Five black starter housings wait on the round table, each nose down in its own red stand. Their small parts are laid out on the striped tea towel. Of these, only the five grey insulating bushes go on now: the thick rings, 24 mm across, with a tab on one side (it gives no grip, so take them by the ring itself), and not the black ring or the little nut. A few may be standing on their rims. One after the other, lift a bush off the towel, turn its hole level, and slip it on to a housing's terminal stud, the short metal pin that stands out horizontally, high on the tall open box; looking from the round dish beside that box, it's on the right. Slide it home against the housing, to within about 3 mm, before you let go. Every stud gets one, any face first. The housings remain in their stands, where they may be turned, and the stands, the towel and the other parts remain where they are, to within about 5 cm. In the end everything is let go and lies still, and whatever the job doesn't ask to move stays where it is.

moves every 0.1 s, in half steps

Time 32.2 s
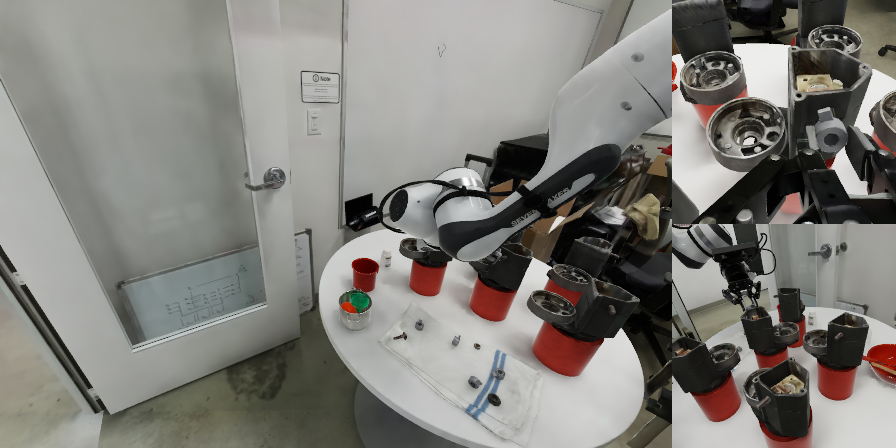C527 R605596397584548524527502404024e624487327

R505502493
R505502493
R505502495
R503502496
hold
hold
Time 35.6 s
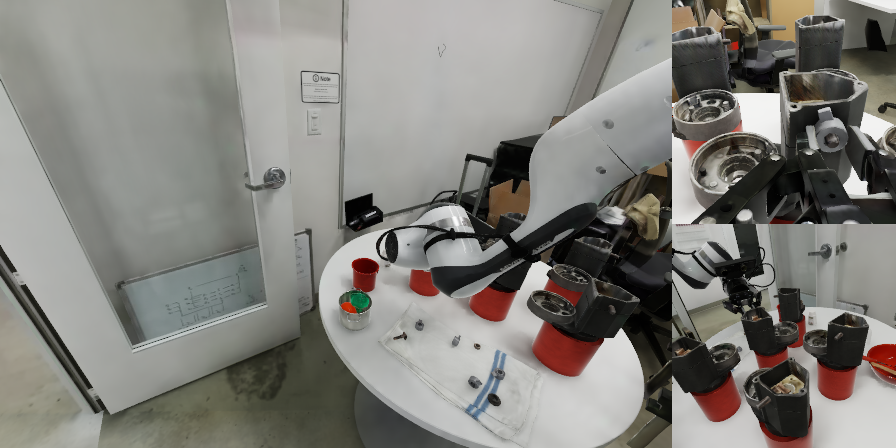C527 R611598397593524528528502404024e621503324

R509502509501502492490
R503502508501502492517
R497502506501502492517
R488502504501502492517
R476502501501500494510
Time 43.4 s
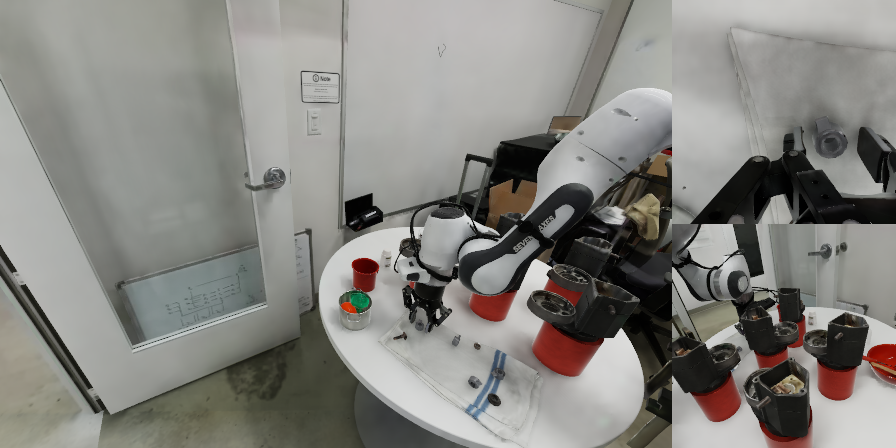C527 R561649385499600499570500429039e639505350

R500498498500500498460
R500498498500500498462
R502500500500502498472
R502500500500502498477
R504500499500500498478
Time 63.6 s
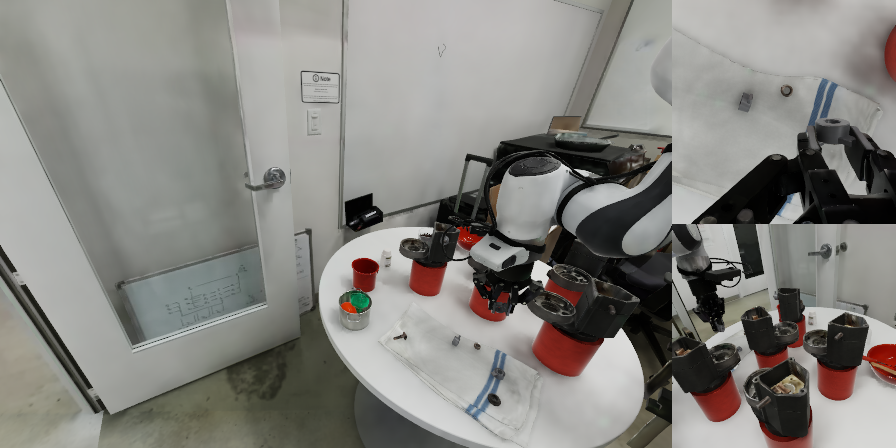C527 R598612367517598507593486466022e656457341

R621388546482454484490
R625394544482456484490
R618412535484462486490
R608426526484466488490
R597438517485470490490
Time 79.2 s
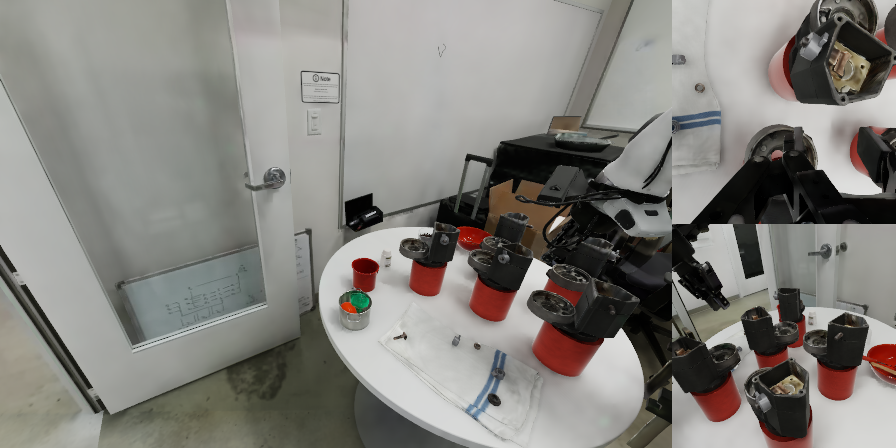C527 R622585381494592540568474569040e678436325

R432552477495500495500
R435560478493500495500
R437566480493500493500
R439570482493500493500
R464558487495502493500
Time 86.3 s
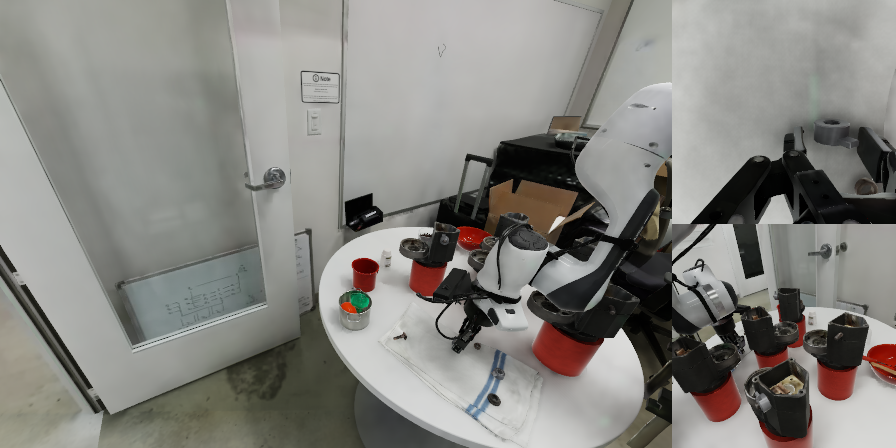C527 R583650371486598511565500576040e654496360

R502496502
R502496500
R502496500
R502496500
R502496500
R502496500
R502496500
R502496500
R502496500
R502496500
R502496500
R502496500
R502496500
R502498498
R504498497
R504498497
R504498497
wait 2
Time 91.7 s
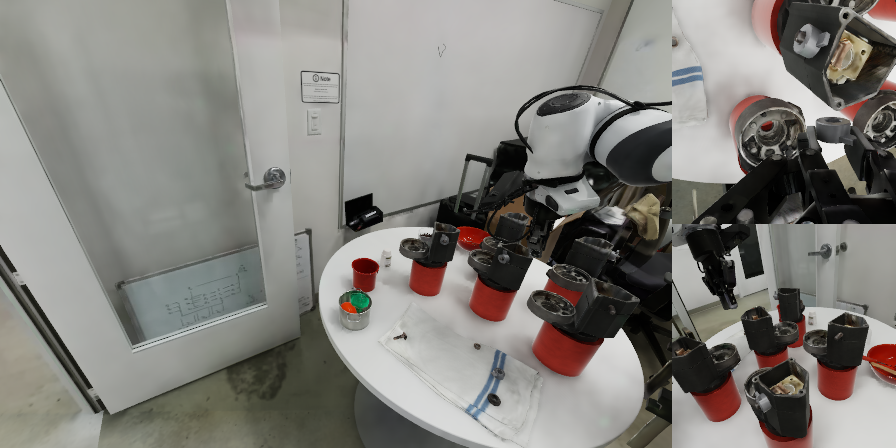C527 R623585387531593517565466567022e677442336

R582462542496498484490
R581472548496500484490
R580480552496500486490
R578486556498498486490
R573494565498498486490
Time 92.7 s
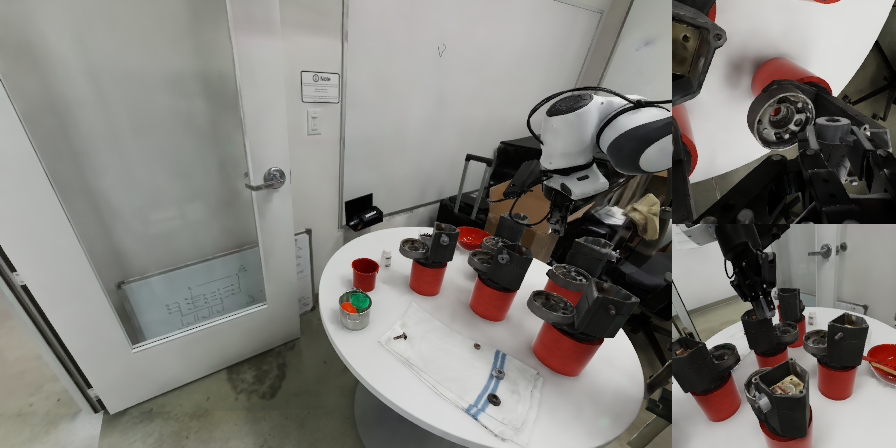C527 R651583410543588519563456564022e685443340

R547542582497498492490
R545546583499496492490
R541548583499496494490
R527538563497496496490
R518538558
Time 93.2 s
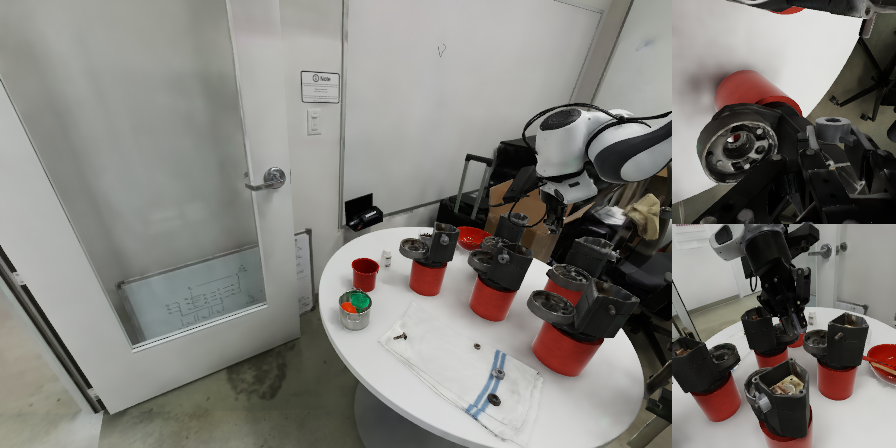C527 R660589422545587521562453562022e687450347

R513534555498496498490e520548546
R511532555e522546543
R513532549500496498490
R510528543
R502520530
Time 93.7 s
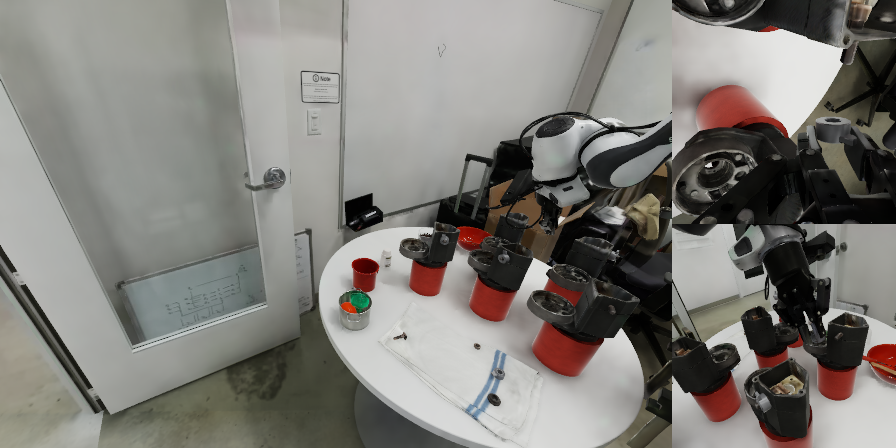C527 R663594430545586522562452562022e689455352

R500516528
R497514527500498500490
R500512528
R500514528
R502516528500500500490
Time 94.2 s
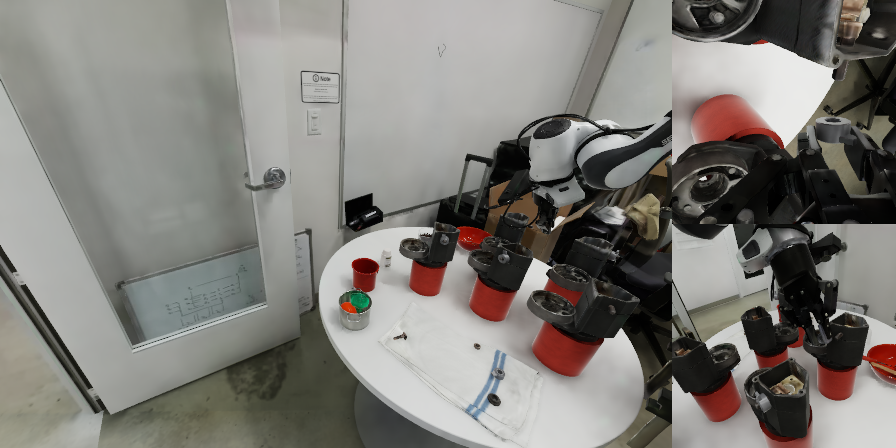C527 R663595433545586523562451561022e690457354

R501516526e519528522
R501514522e519526520
R498512516
R497510510
R495506509
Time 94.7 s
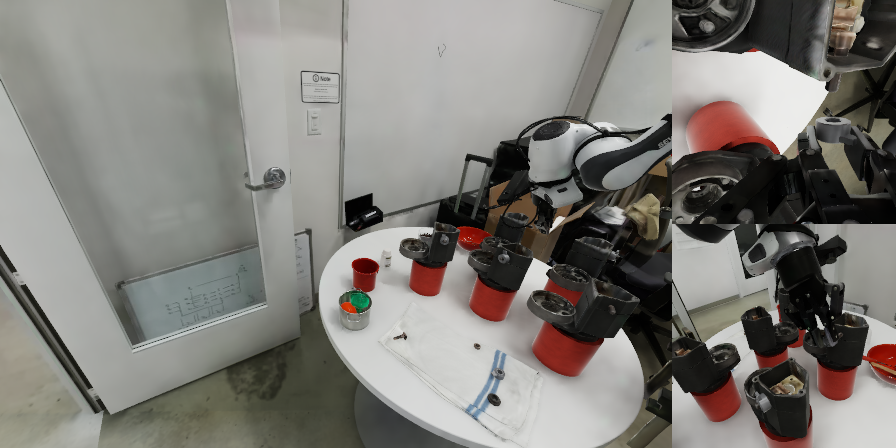C527 R664596435544586524562451561022e691459355

R495504507
R495504507
R499504504
R500504502
hold
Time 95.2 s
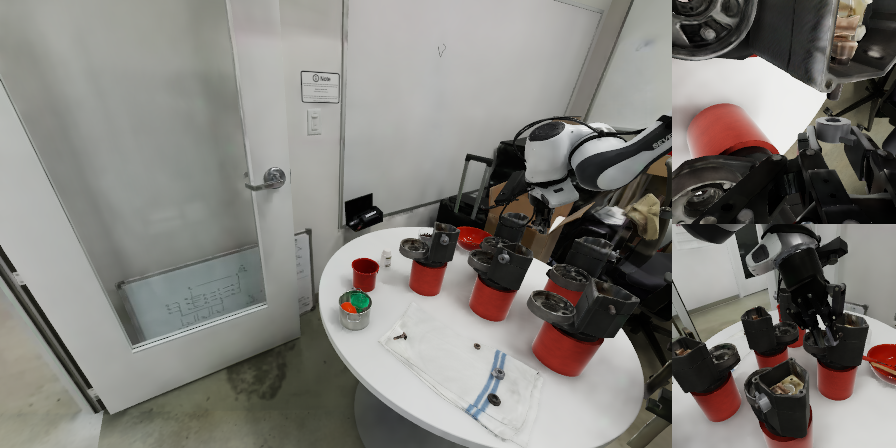C527 R663597436545586523562451561022e692460357

hold
hold
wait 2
R499498504500502498490
R495498507497508494490
R491500511497508496490
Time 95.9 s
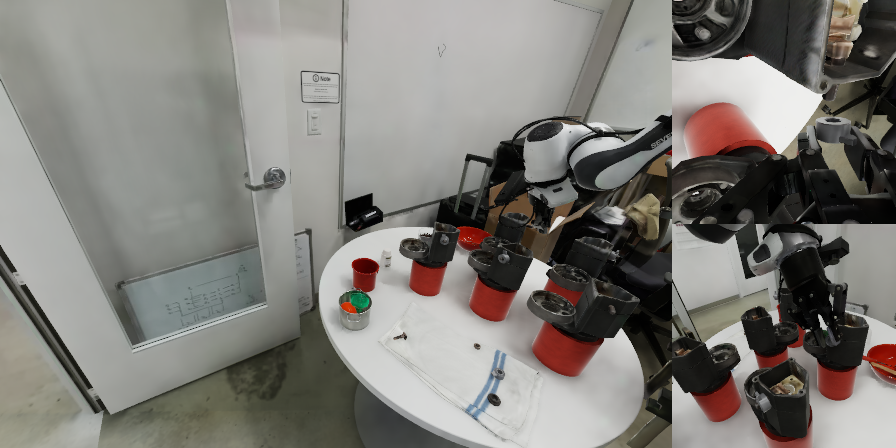C527 R664596437546586523562450561022e692461357

R483504512498506498490
R483508506
R486508502
R490506497
R491504495
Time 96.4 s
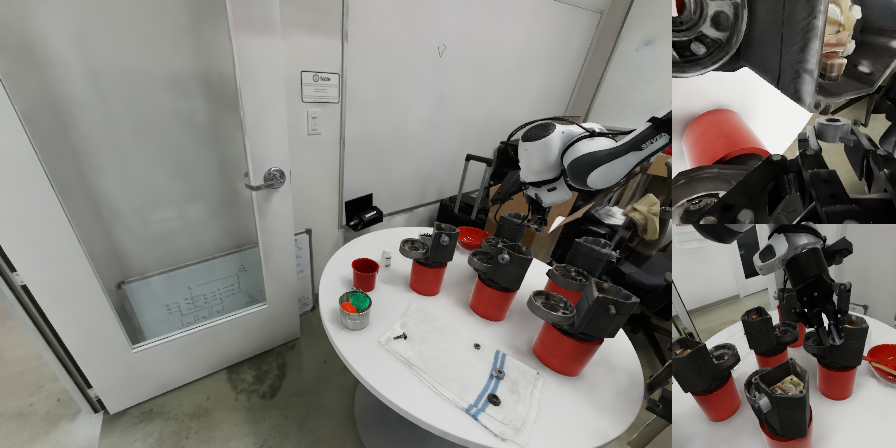C527 R663597439547585523562450560022e692463358

R493504495
R493502495
R493502495
R496502497
hold
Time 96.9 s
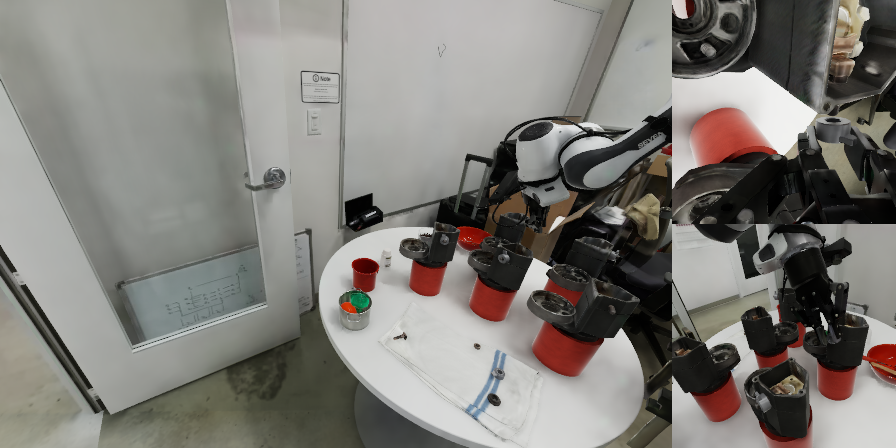C527 R661597438547586521563451560022e691463358

R504502501
R504500501
R504500501
hold
hold
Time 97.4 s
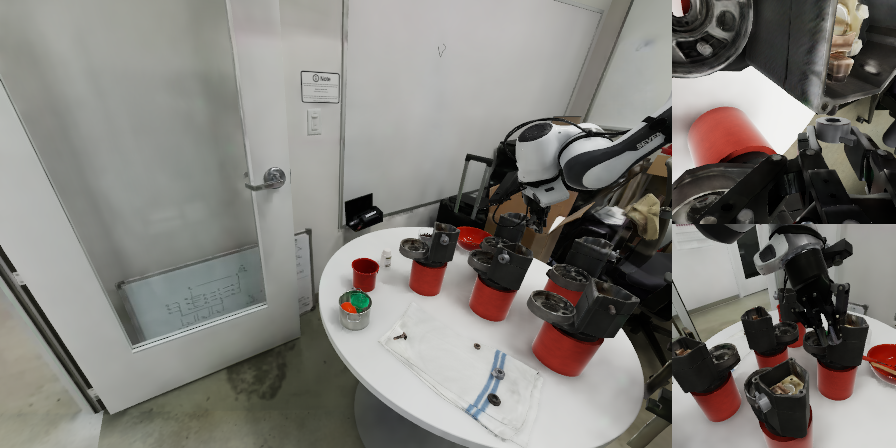C527 R662597438547586521563451560022e690463358

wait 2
R496500503
R493502507
R491504509
R491508511
R493510509
R493510509
R493510511511500509490
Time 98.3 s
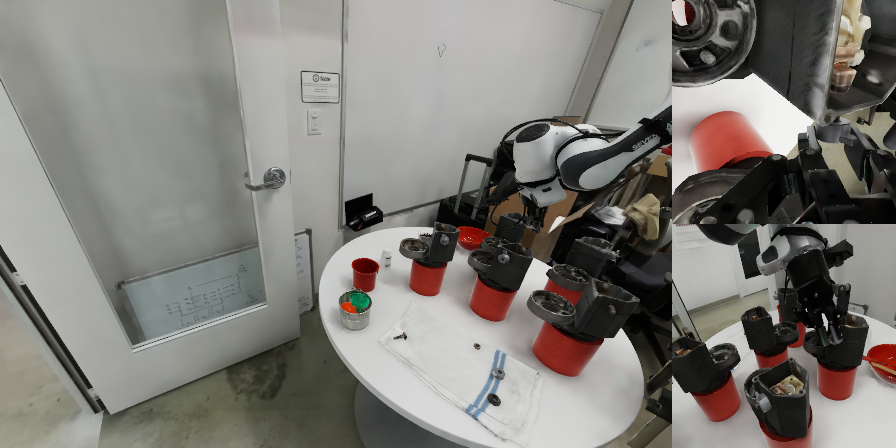C527 R661598439547586521563451560022e690464359

R492508513527500519490e523488493
R492508515535500524490e527480488
R493506509540498527490
R491504507532498526490
R492502503523498521490
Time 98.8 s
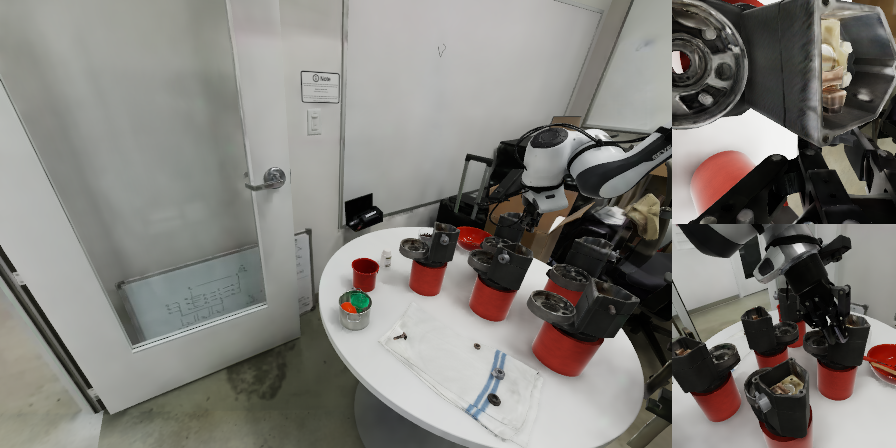C527 R659599443538585536568448551022e692463358

R492500501514498514490
R490500503510498511490
R490500503507498509490
R492500503505498509490
R492500503505498509490
R492500503505498509490
R492500503505498509490
R492500503505498509490
R492500503505498509490
R492500503505498509490
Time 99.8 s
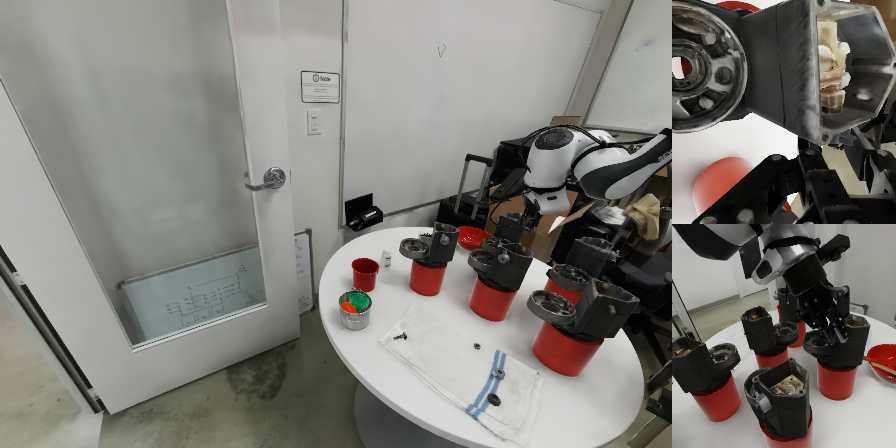C527 R659599443537585538570448549022e692463358

R496500499505498509518
R499500494505498509518
R504500487505498509518
R510498481505498507511
R509492462505498507500
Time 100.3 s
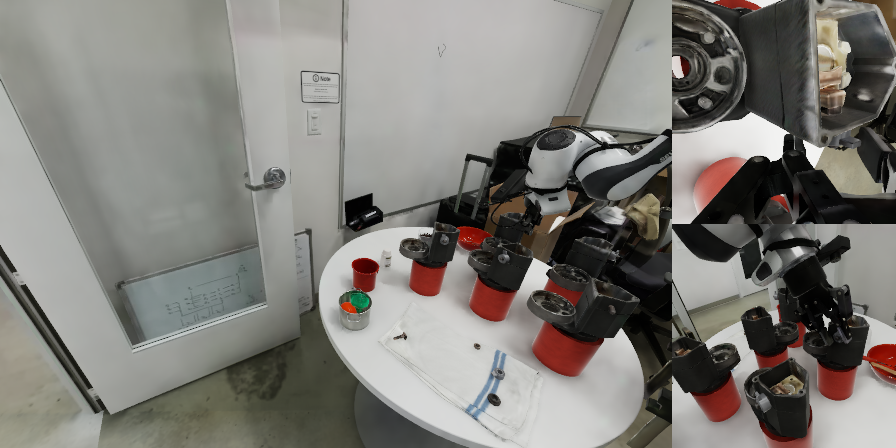C527 R659600443536585538570448549040e693462358

R509486448507498507500
R502472427503494504500
R494460410496490501500
R493458414496490499500
R484454407492486497500
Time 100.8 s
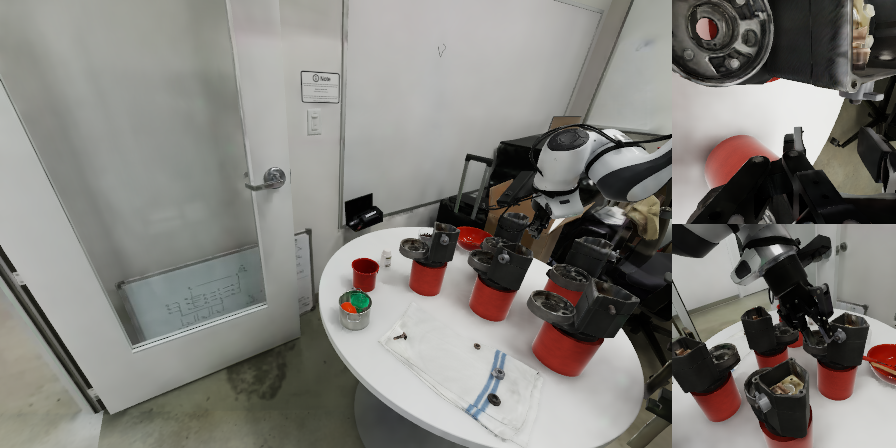C527 R658598433536585537568449553040e692457354

R483454401485484494500
R480454394481482490500
R480454392480482488500
R479456390482482488500
R480458392482482488500
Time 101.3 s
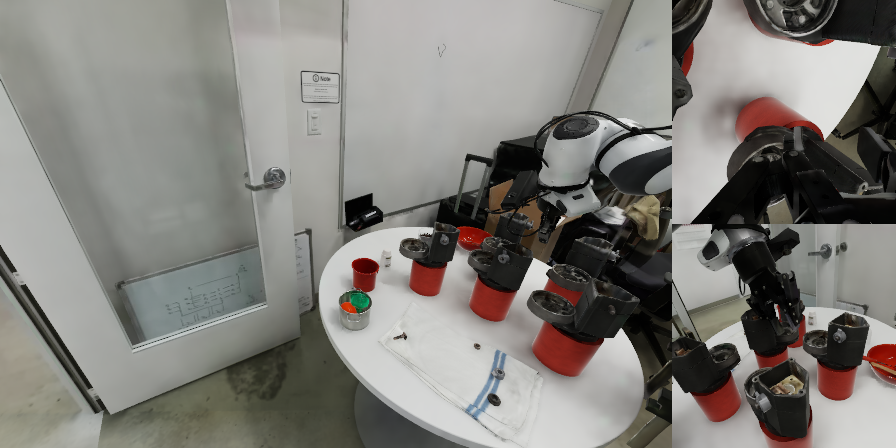C527 R650592417536588531559453565040e690450347

R480462394482484488500
R478466396482484488500
R476468398484484488500
R474474398484484488500
R473478401486486488500
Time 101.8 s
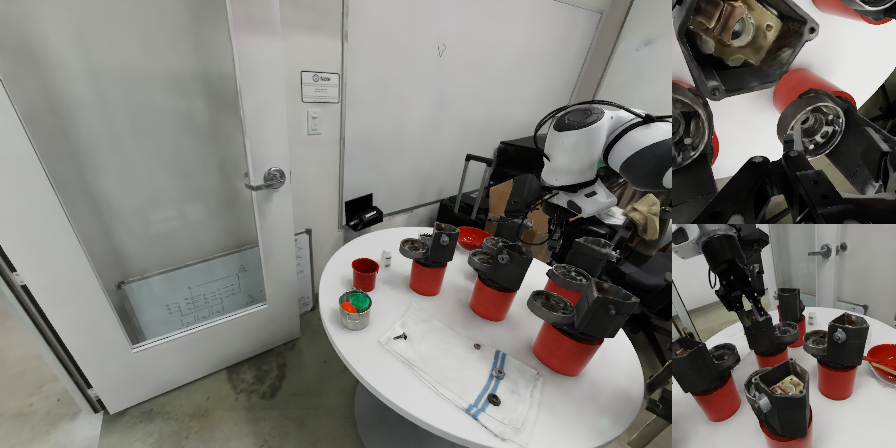C527 R642589399537590524550459576040e687445342

R469482401487486490500
R467486405487486490500
R466492408487486490500
R466496410487486492500
R462504412487486492500
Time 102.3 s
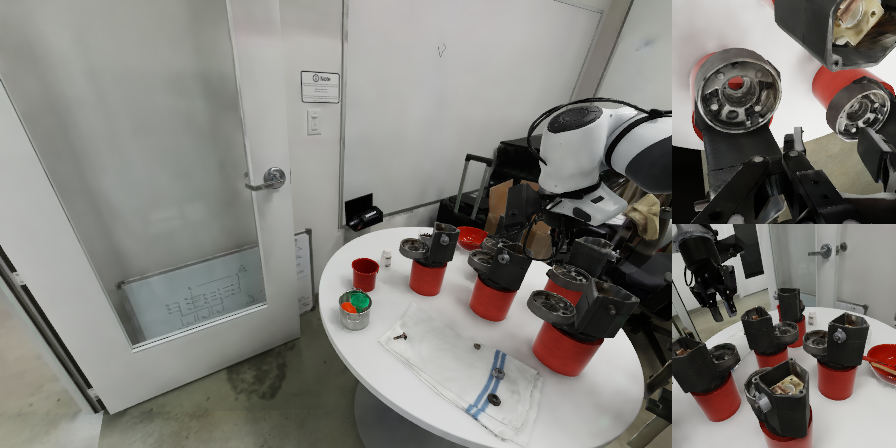C527 R633588383539590518542465584040e682444340

R460514414485486494500
R457522417485486494500e488526528
R455534421483486496500e490540544
R452544426483488496500
R447550432484490498500
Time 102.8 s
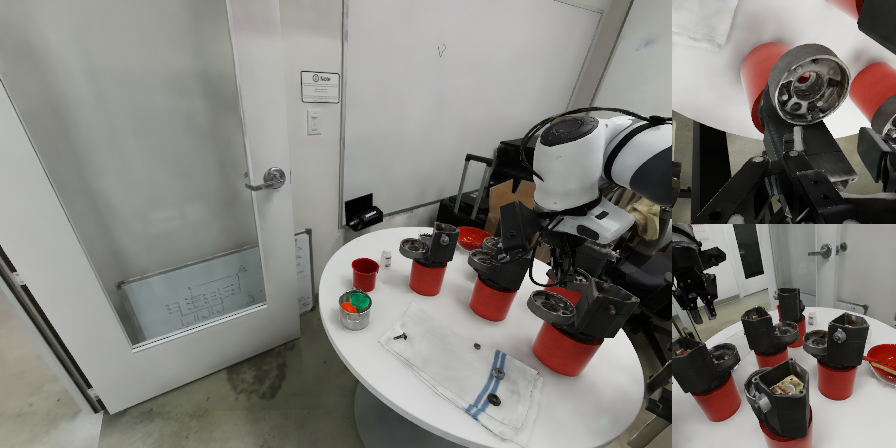C527 R624592368540591513533472590040e678448343

R444558441484490498500
R442564445486490500500
R443570451486490500500
R447578463488490502500e472592564
R450586470490488503500e474598562
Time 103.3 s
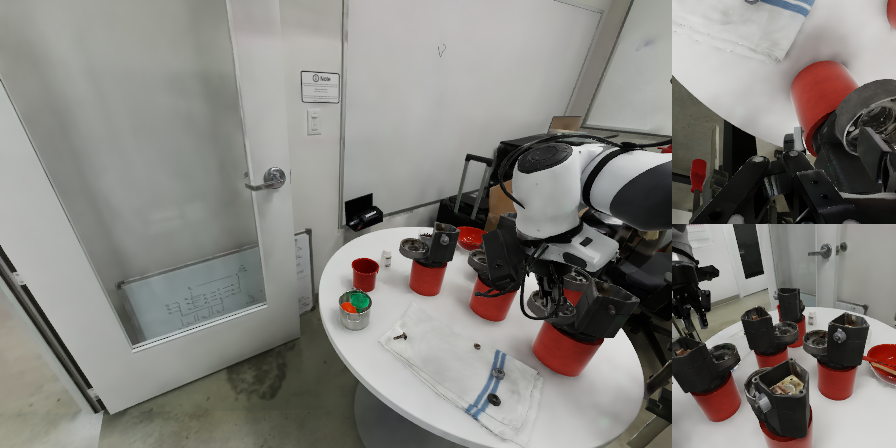C527 R614603357539592506527483595040e672459351

R450590474490490503500
R453596480491492505500
R452598484491492507500
R450598486493490509500
R453598492491490511500
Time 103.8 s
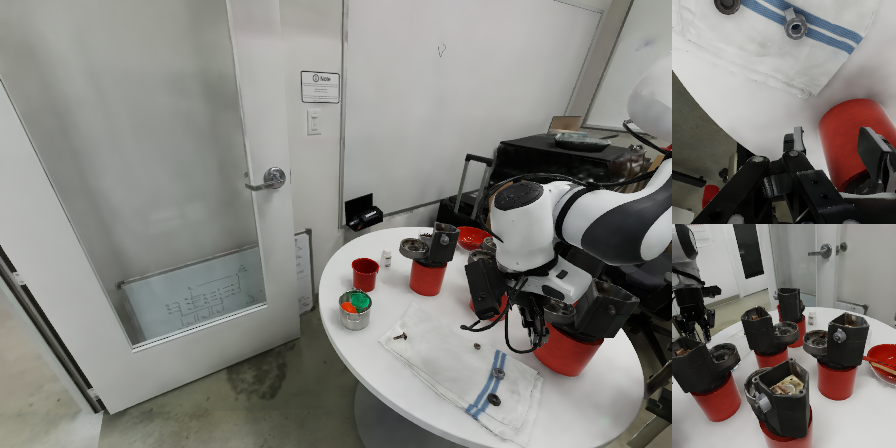C527 R607619352537593501522490597040e667475359

R453592496492490515500e490594534
R458582500494490515500e500586530
R462570501494492517500
R466556501496494515500
R470544504496494517500
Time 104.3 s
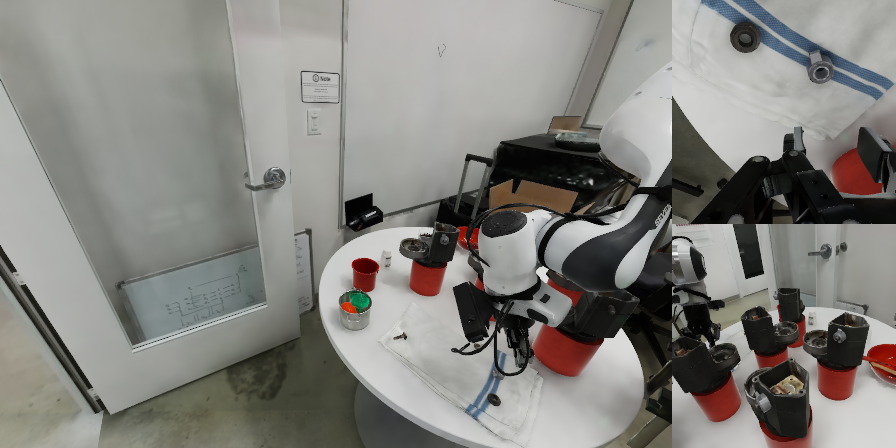C527 R603632350534594498518496598040e664488363

R474534505498494516500
R477528507498494516500
R479524507498494516500e524530515
R480522505498494516500e526532517
R480522503498494516500
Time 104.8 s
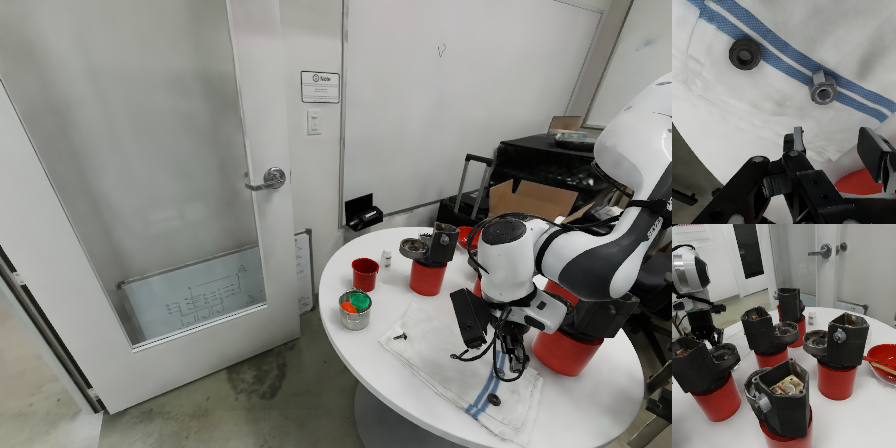C527 R602638351530595498515497599040e665492364

R480520501496496517500
R480512501498498514500
R480506503498498512500
R480500503500498512500
R480498503500498512500
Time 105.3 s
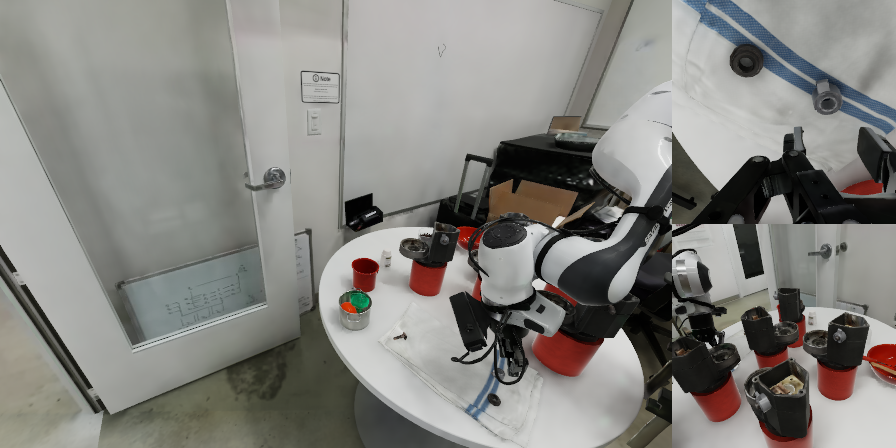C527 R601640351528596497514499599040e666495365

R482496502500498512500
R482496502499498510500
R488496500499500508500
R494496497499500506500
R497498496
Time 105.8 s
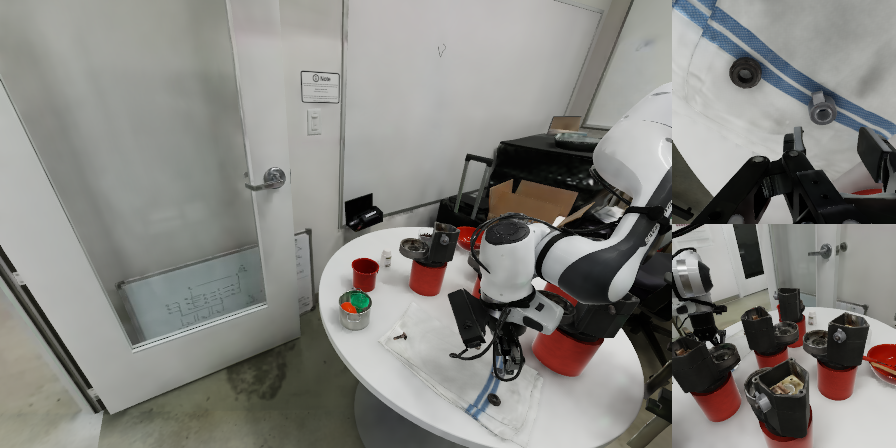C527 R599640352524597497513500599040e668495366

R501498494
R501498496
R501498496
hold
hold
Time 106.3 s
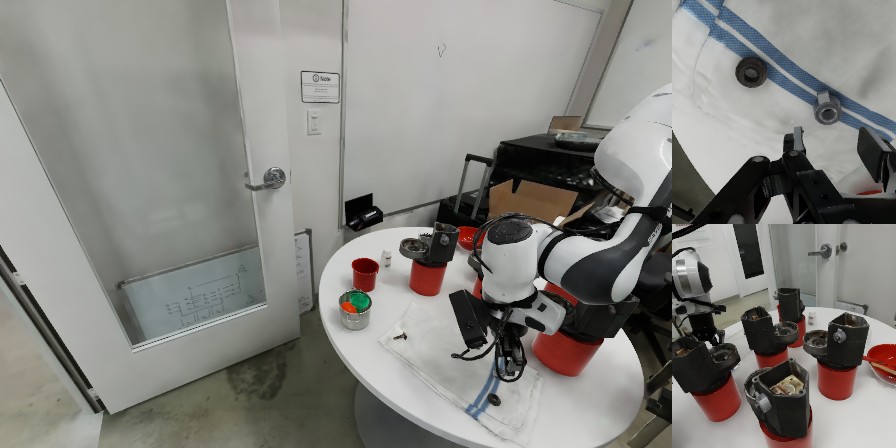C527 R599640351523597496513501599040e668496366

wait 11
R501512506
R501522508
R501524508
R499530506
R494532503
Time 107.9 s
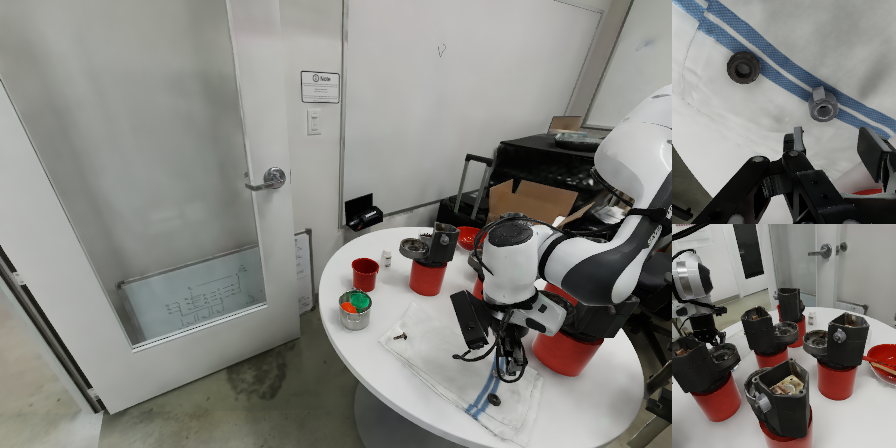C527 R601641352524597497513500599040e668496366

R490536499
R488538498e496542503
R488538498e497546504
R488540498
R490534497
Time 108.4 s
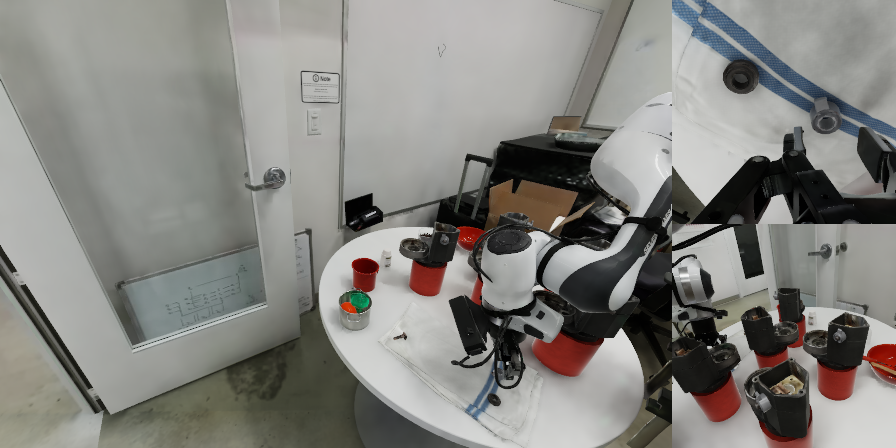C527 R600645352524597498513499599040e668499367

R492526499
R494520501
R494516503
R496516503
R496516501
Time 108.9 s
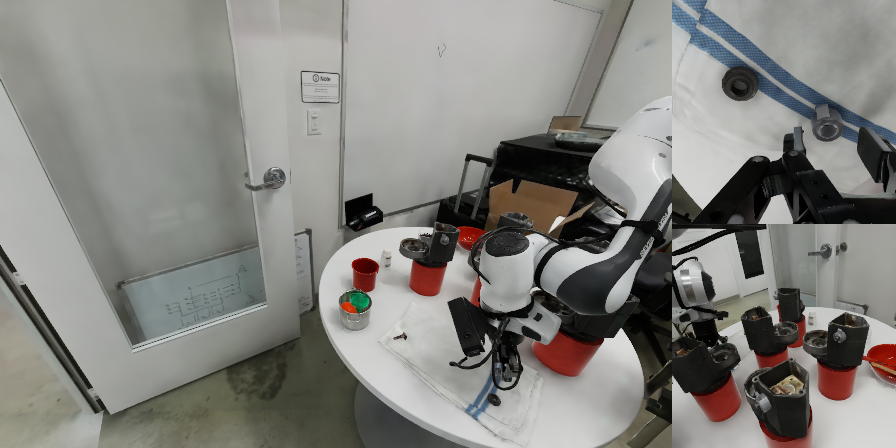C527 R600646352523597497513500599040e668501367

R496514501
R498510498
R498506500
hold
hold
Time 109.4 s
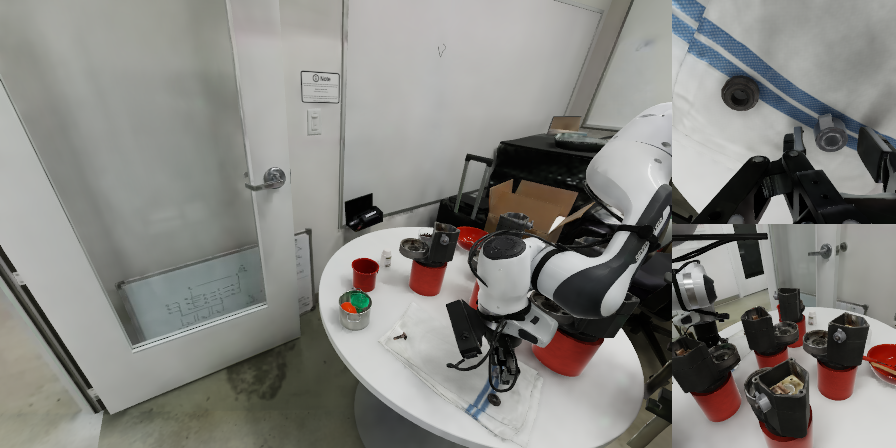C527 R599648351523597496514500599040e668503367

R502496502
R502496502
R502496502
R502496502
R500496502
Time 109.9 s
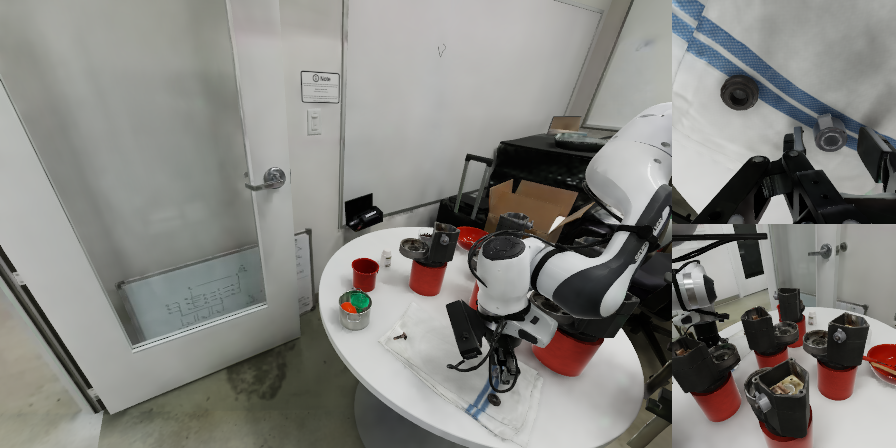C527 R599648351524597497514500599040e668503367

R500496502
R500496502
R500496500
R500496500
R500496500
R500496500
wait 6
R502498498500500500460
R502498498500502500460
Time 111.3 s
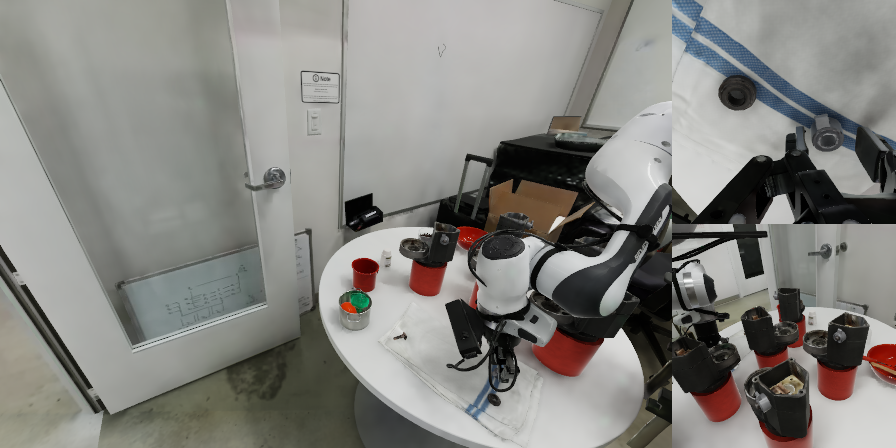C527 R599648352524597497513500599033e668503367

R502498498500502500463
R502498498500502500472
R502500498500502500478
R502500498500502500478
R502500498500502500478
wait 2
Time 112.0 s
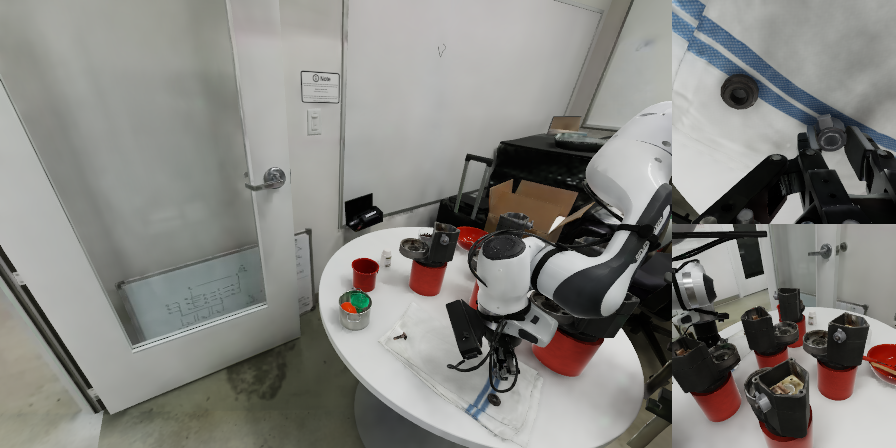C527 R599648352524597497513500599022e668503367

hold
hold
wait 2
R506482499
R512466496
R527440492508506499490
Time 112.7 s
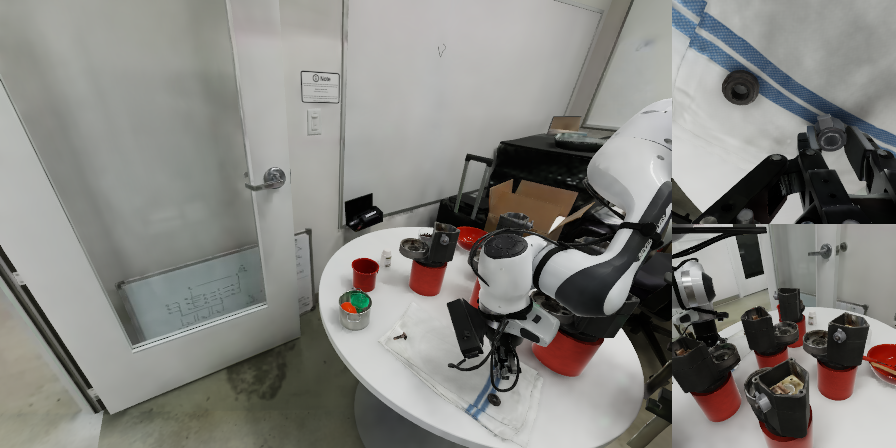C527 R600646351524597498514499599022e668500366

R543420486516514500490
R562404482526522501490
R574396482536526501490
R582396483542528500490
R584396483545530502490
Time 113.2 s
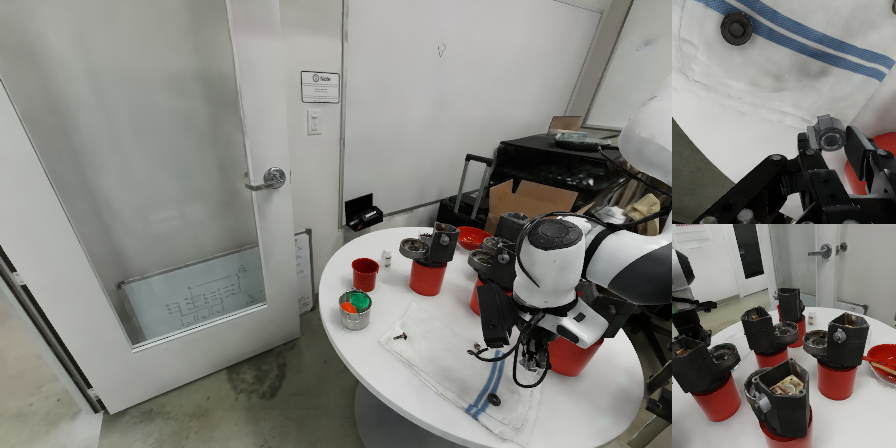C527 R610631347525596509530483594022e671484364

R581400485545530502490
R575404488545530504490
R567410491547530504490
R560416494547530506490
R550424495547530506490
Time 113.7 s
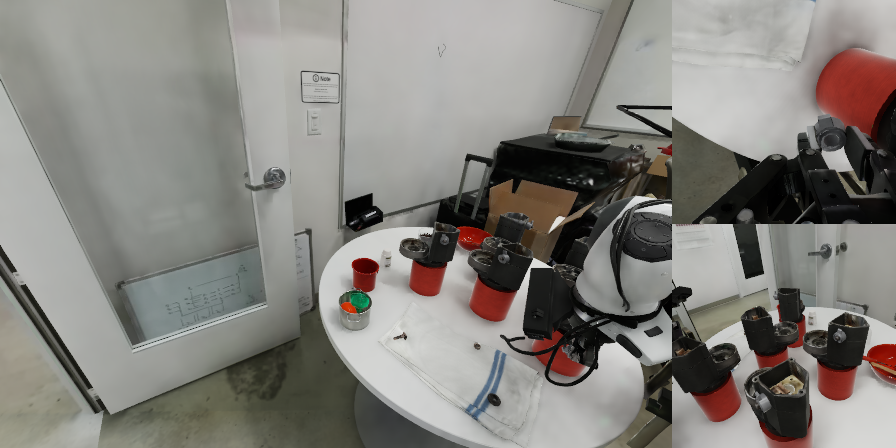C527 R624616343531591529549459577022e672465356

R540430499545530508490e482422438
R530438500545530508490e474436439
R522444501545530508490
R516448500545530506490
R510452499543532506490
